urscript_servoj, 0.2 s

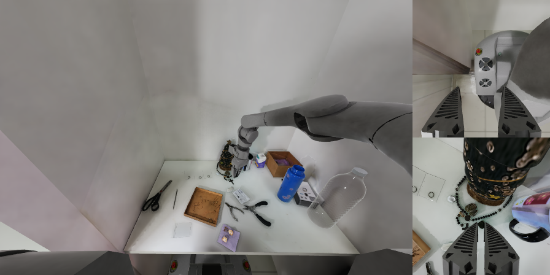R joints 22 -22 -122 -58 115 -60 -5, 444 -169 18, 8 4 -100, 47 -88 0, 17. L joints 119 -1 0 -107 0 48 1, -53 224 -292, 18 0 -98, 0 -100 0, 119. Base. Camera -114 23 631, 87 0 -50, 0 -100 0
servoj([0.3864, -0.3904, -2.1259, -1.0116, 2.0061, -1.0506, -0.0846]) # right
rq_move(218) # right
servoj([2.0700, -0.0113, 0.0076, -1.8616, 0.0050, 0.8332, 0.0108]) # left
rq_move(2) # left
set_base([0.000, 0.000, 0.0000])

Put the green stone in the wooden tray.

servoj([0.4085, -0.4063, -2.1257, -1.0418, 2.0252, -1.0609, -0.1072]) # right
rq_move(227) # right
set_base([0.000, 0.000, 0.0002])
